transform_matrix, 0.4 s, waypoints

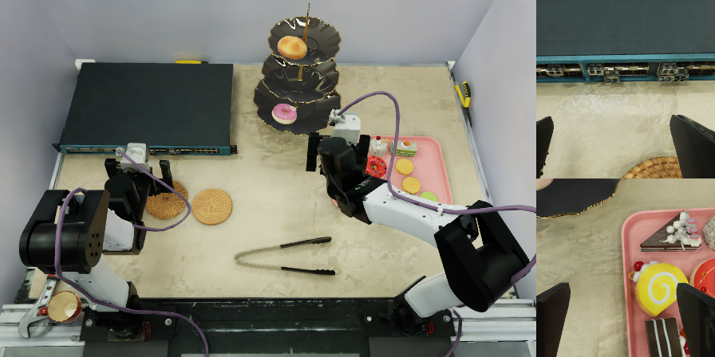R 370 -163 111, 89 -10 -44, -9 -100 5, 81. L 369 299 53, 97 -2 -23, -2 -100 -3, 88. Camera -147 16 954, 47 -2 -88, -2 -100 1
right matrix: 0.442 -0.086 0.893 0.370 0.004 -0.995 -0.098 -0.163 0.897 0.047 -0.440 0.111; gripper: 0.081
left matrix: 0.232 -0.024 0.972 0.369 -0.038 -0.999 -0.016 0.299 0.972 -0.033 -0.233 0.053; gripper: 0.088

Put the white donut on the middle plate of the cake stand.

right matrix: 0.519 0.354 0.778 0.292 0.199 -0.935 0.292 -0.297 0.831 0.003 -0.556 0.109; gripper: 0.082
left matrix: 0.231 -0.024 0.973 0.370 -0.038 -0.999 -0.016 0.299 0.972 -0.033 -0.232 0.053
